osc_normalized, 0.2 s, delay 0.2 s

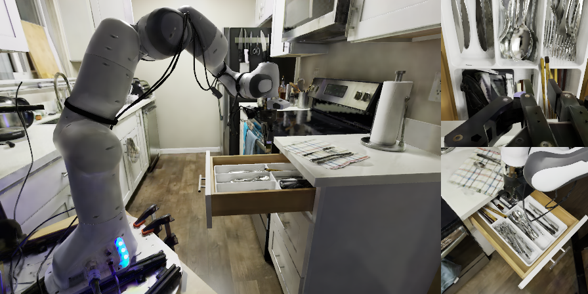R 678 -98 33, 5 -2 -100, 69 72 2, 22. Camera -134 -568 361, 68 64 -34, 68 -73 -1

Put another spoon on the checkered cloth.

[-0.064, 0.078, -0.137, 0.009, 0.008, -0.018, 0.51]
